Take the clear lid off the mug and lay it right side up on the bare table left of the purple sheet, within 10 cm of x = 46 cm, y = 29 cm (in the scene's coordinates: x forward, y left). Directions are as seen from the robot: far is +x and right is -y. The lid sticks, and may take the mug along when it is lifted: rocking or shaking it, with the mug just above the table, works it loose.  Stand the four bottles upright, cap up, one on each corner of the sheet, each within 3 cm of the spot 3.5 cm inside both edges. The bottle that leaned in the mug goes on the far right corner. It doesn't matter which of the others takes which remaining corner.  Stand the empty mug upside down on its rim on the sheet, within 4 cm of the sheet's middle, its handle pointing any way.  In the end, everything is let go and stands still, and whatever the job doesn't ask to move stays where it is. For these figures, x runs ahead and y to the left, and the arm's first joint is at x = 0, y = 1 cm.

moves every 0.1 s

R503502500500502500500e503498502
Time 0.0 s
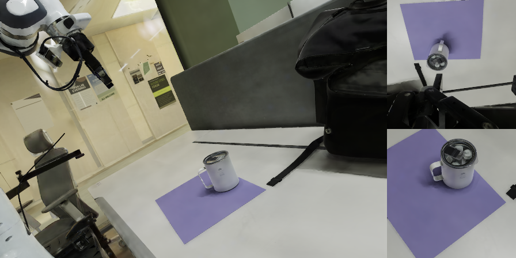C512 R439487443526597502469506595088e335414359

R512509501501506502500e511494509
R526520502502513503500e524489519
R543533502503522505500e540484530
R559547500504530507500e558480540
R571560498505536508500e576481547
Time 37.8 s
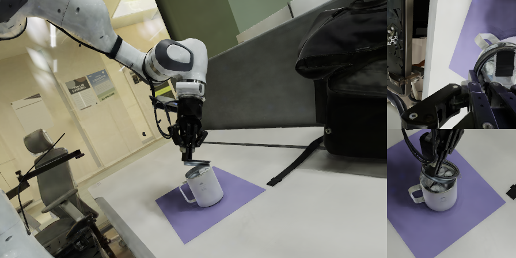C512 R472555416458583463561556556009e417428391

R498499494497499502491
R498499494497499502491
R498499494497499502491
R498499494497499502491
R498499494497499502491
R499499495
R501500497
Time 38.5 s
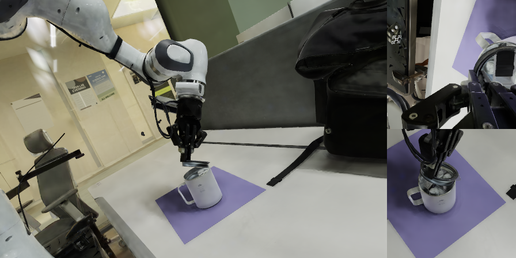C512 R471554414457582461560558555009e417428391

R502500499
R502500500
R503500501
R503500501
R503500501
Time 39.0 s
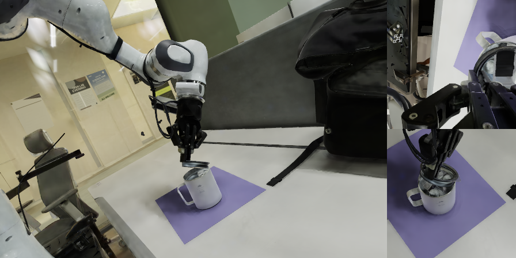C512 R471554414457581460560559555009e417428392

R502500501
R502500501
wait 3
R500498500
R500496500
R499494499502500498491
R498492499503500497491
R497490498506500494491
R496489497508500491491
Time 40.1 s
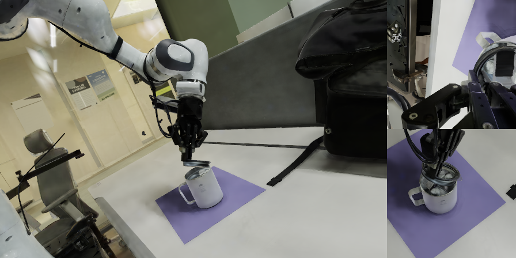C512 R472554414458582461561557555009e416428391

R494490496508500492491
R492491496506500495491
R491493497505500497491
R492495499505500498491
R493498500505500499491
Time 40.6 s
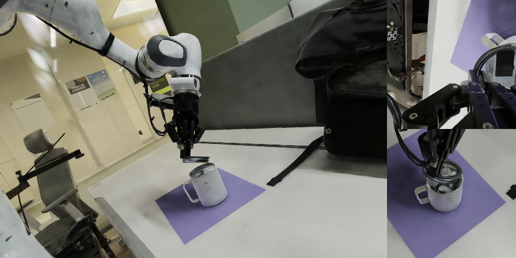C512 R473551413463585463563553557009e412424390

R492501500504500499491
R492502500504501500491
R493502501
R495501502
R498500502
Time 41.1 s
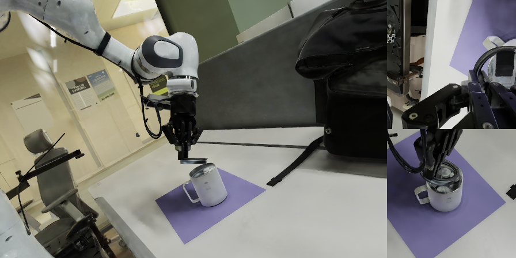C512 R471552413463587467564550559009e410422388

R499500502
hold
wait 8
R498500506501498500491
R494500511502495499491
R486500523505491498491
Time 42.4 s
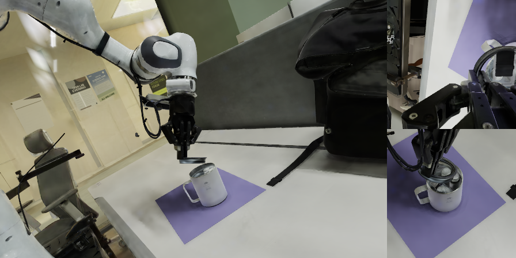C512 R470552414464587467563549560009e410422388

R478500532507487497491
R476498530506487497491
R473497531507486496491
R472497531508485495491
R472497530508485495491
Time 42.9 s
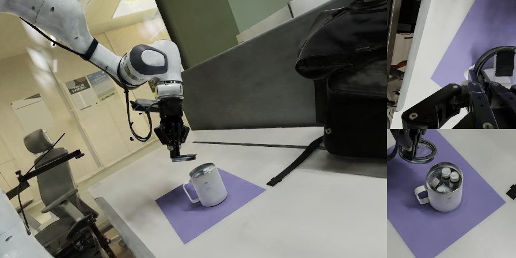C512 R462553429473592471553540575009e405419390

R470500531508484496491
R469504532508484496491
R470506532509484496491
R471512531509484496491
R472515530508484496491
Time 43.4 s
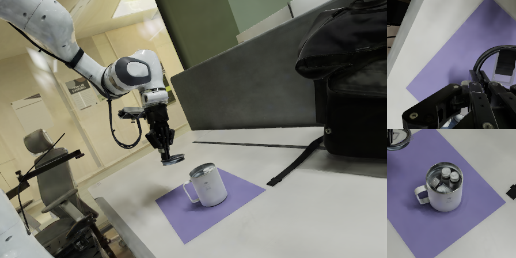C512 R452556443482596477539528588004e399417391

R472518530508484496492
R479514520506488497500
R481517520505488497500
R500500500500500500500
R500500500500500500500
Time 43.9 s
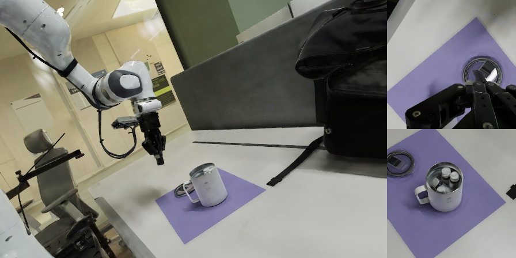C512 R445560451487598482529521593000e397417393

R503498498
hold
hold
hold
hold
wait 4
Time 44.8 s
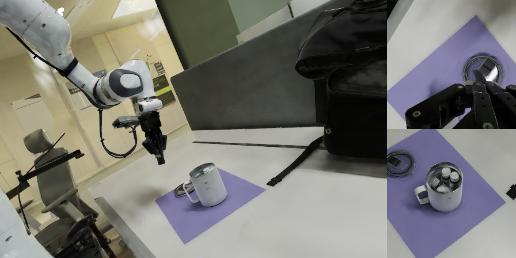C512 R446560450487598482530521593000e397417393

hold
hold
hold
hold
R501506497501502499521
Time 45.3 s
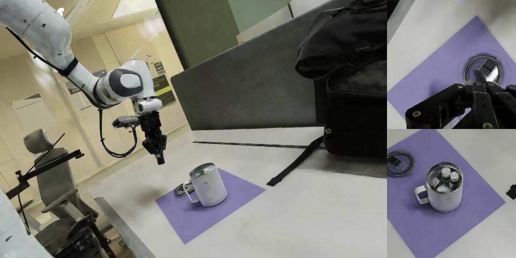C512 R446560450487597482530521593000e397417393

R503512495503503497521
R506526490506506495517
R507538486509509492508
R506542485509510492500
R505546484509511492500
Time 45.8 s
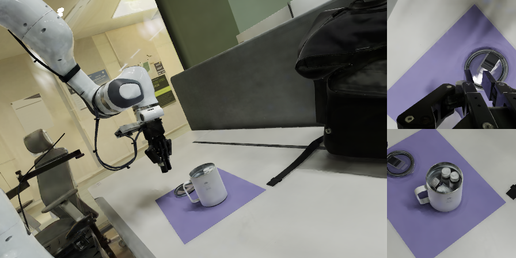C512 R449568446491599490538512592020e399418393

R506545486508511492500
R505543488508510492500
R504537492506508493500
R500532497505505495500
R498527502503503497500
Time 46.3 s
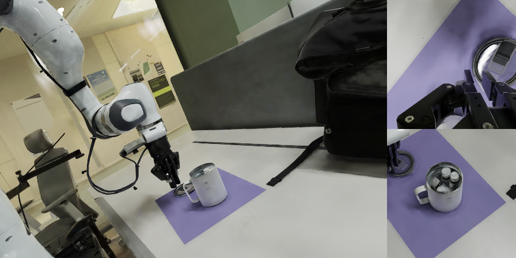C512 R451580441498600497547503588020e406422394

R496523504502502498500
R497520505
R498518505
R499517505
R499517506
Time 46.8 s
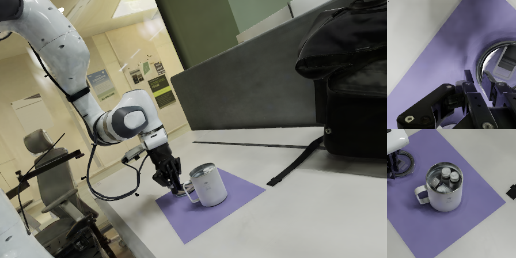C512 R451584441499600498548503588020e409424397

R499518506
R499516506
R499513506
R499510506
R499509506
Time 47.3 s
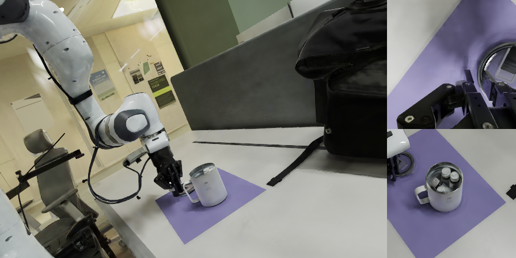C512 R451587441499600498548503588020e410426398

R499508506
R499507505
R499505503
R500503502501500500479
R501501501501500500479
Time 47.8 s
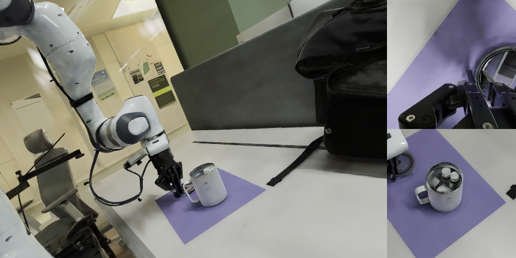C512 R451589442500600499549501587017e412427399

R500500499500500500483
R499500498500500500491
R499500498500500500491
R499500498500500500491
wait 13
R499494500
R498489500
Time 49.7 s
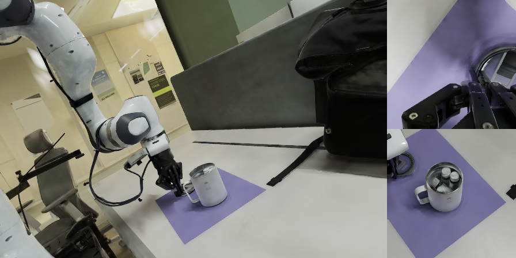C512 R451589442500600500549500587009e412427399

R492481510499497501491
R486472520500494501491
R480473533500486500491
R476477540500480500491
R481483530499483500491
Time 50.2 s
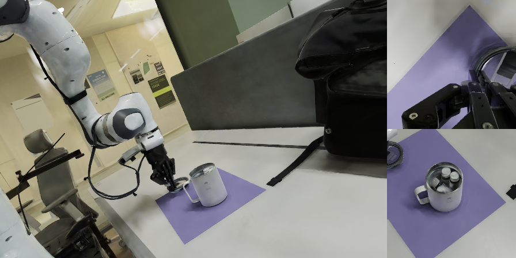C512 R446585449499600500541500591009e409425398

R481488532499480500491
R482491535499477499491
R488491530499481499491
R486492535500480499491
R483494540500478500491
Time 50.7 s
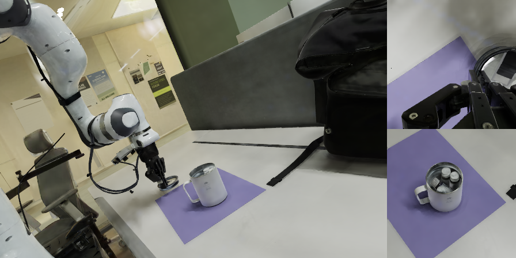C512 R437583458500600500521500598009e406425401

R488495534500482500491
R486497536499481500491
R487498536499481500491
R487499535499481500491
R489503532500485501491
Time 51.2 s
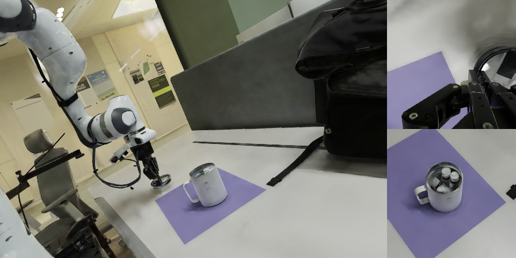C512 R431583467500600500500500600009e405426405

R493507528500489501491
R496510523500492500491
R497510521499494500491
R499509519499495500491
R500506518500497500491
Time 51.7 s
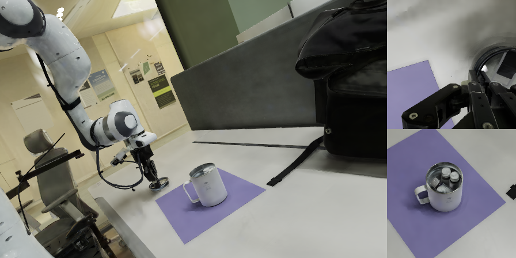C512 R427587472499600499492501600009e407429408

R502505516
R503506514
R504507513
R504505513
R503503514
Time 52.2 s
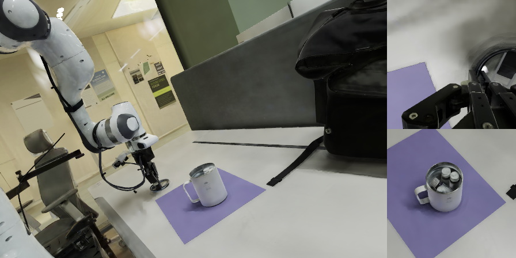C512 R427589473499600499490501600009e408431410

R503501513
R502501513
R502501513
R502501513
R502501511
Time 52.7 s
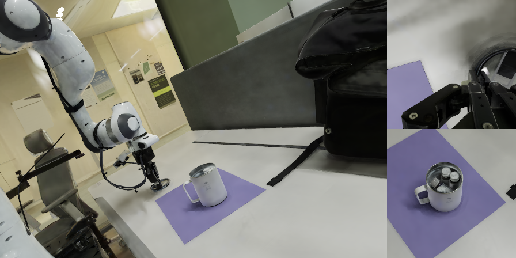C512 R427589474499600499490501599009e408431411

R501501508500499499514
R501501504500500500510
R500501501500500500510
hold
R500500498
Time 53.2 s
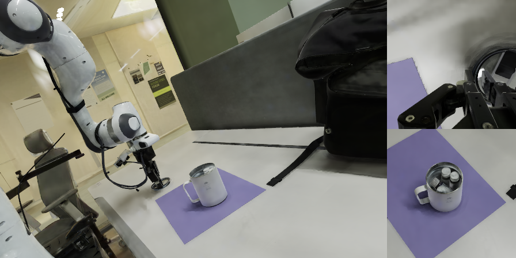C512 R428589477500600500489500599018e408432412

R499500497
R499500497
R499500497
R499500497
R499500497
R499500497
R499500497
R499500497
R499500498
R499500498
R499500498
R499500498
R499500498
R499500498
R500500498
R499500498
R499500498
R500500498
R499496498
R499492498
R500482498499500500511
R499472499499500500511
R500469502500500500508
R500467504
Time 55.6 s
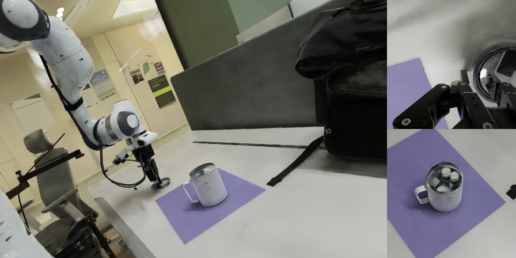C512 R428586475499600499491501600030e407430410

R500473504
R500479504
R499484504
R500486505
R500487506
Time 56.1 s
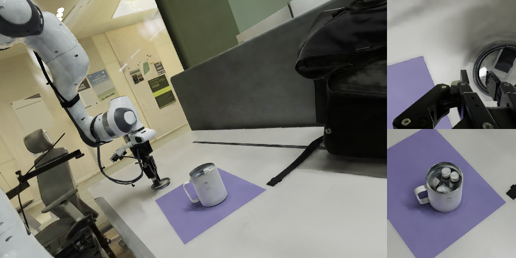C512 R428583474500600498492501600030e406428408

R500487506
R501488505
R501491504
R501495502
R500499500
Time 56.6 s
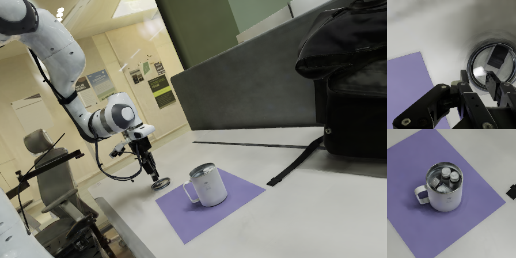C512 R428580476500600499490501599030e404426406

R500502499
R499503499
R500502500
R500502501
R500502501
R500502502
R500502502
R500502502
R500502502
R501501501e501501501
R505500499500498500500e502500499
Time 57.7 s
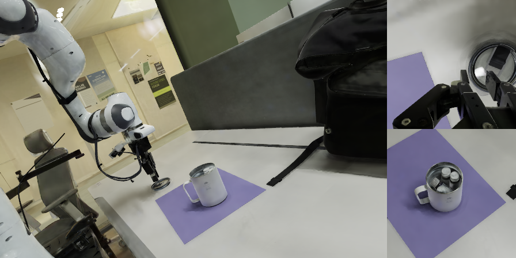C512 R428580476500600499489501599030e404426406

R510497497501496500500e503499496
R517494493501494500500e504498492
R523491490501492500500e504496488
R528486487501489500500e503494484
R533482484501487500500e502491481
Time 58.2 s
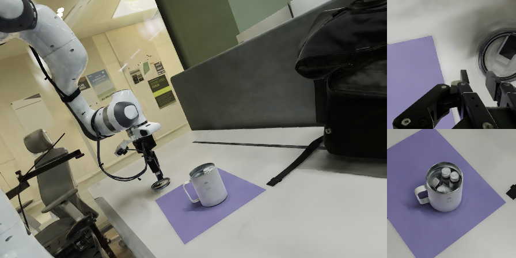C512 R434579472499600500480500598030e406425403

R536479480500485499500e500489478
R538476475500484499500e498488476
R539475471499483499500e497487474
R540474467499481499500e495487473
R540473464499480499500e493486473
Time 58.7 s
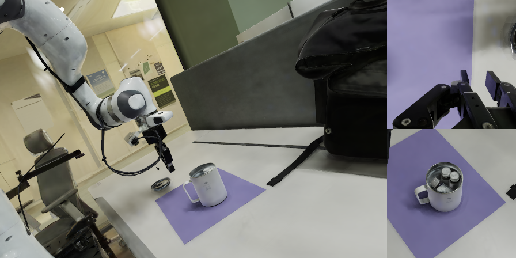C512 R450572463500600501460499592030e407423395

R539473461499480499500e492486473
R538473458499479499500e490486474
R536473456499479500500e488486475
R533473454499479500500e486486476
R530474453499479499500e484487477
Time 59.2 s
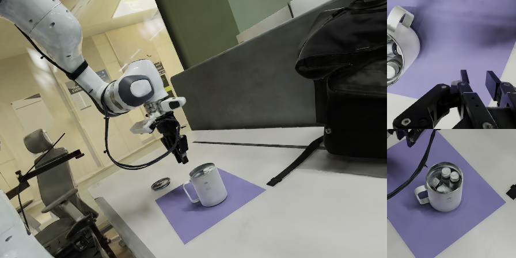C512 R464565449499600501440498580030e407420386

R527474453499479499500e483487479
R523476454499480499500e482488481
R520477455498481499500e482488484
R517478457498482499500e482489487
R514480460498483499500e482490489
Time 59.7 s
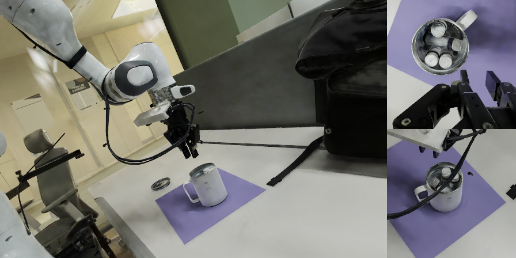C512 R476558431500600501421499561030e403416378

R511481464498485500500e483491491
R509483469498487500500e484492493
R506485474499489500500e485493495
R504487480499491499500e487494497
R502490486499494499500e488495499
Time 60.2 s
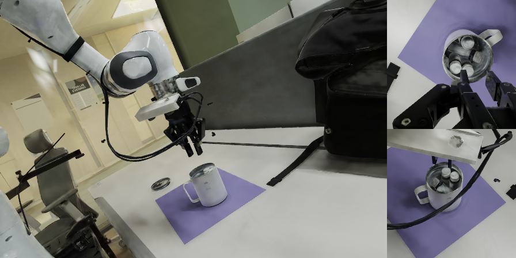C512 R480554421499600501413499550030e401415375

R499492491499496499500e490495501
R498493495
R498494497
R498494497
R499494497
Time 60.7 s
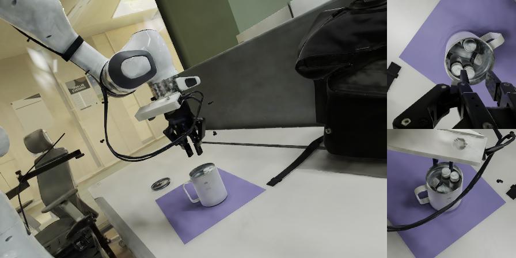C512 R480554420499600501412499547030e400414374

R499494497
R499494497
R499495498
R499497498
hold
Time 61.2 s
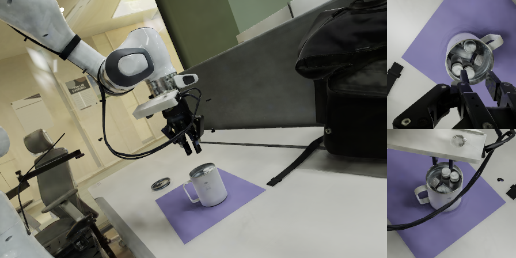C512 R479552419500600500412500547030e398414375

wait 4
R501501502
R501501502
R501501502
R501501502
R501501501
R500506500
R499510499
R497523496
R497533493
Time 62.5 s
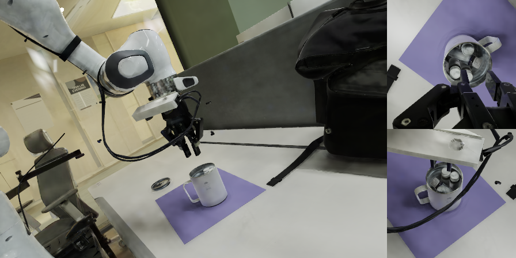C512 R478554418499600500411499546030e399414375

R499530493
R500532494
R501530497
R502525499499502498500
R502523500499502498500
